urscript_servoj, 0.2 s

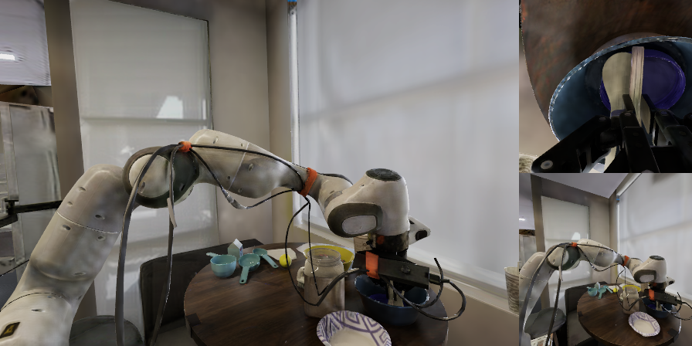R joints 1 29 -19 -87 29 128 -57, 746 -144 56, 32 17 -93, -47 88 0, 13. Camera 167 -556 418, 45 89 -6, 89 -45 -3
servoj([0.0121, 0.5085, -0.3265, -1.5258, 0.5072, 2.2384, -1.0015])
rq_move(216)

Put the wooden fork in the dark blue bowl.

servoj([0.0052, 0.4952, -0.3147, -1.5459, 0.5085, 2.2548, -1.0060])
rq_move(170)
